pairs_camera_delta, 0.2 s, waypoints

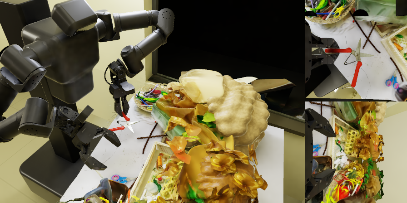R -136 218 880, 77 62 14, -33 59 -74, 108. L -156 62 1225, 6 82 56, -84 35 -42, 15. Camera 919, 0 -78 -63

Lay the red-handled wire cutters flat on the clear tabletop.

L: position x=-2 y=+21 z=-12 rotation rx=-0.3 ry=+0.1 rz=-0.2 grip=-15
